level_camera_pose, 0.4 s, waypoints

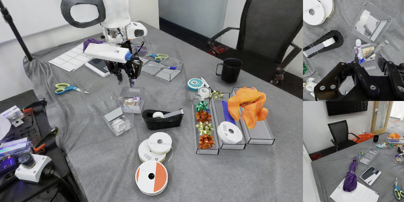R -122 432 580, -1 100 -2, -91 0 42, 46. Camera 612, -5 67 74, 100 7 0
R469608395499600498409500542046

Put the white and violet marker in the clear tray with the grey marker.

R475612394500600500406500534046
